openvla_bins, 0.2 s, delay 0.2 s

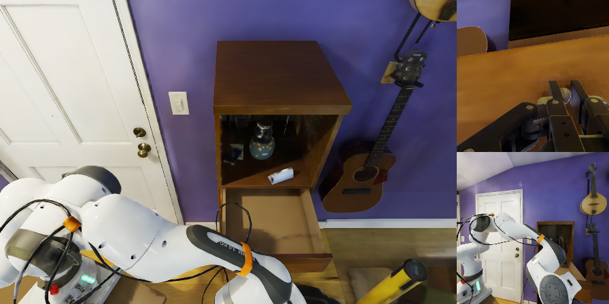R 143 382 809, 22 -5 98, -96 -20 20, 14. Camera 401, 0 -69 -72

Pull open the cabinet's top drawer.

128 128 128 128 128 128 0
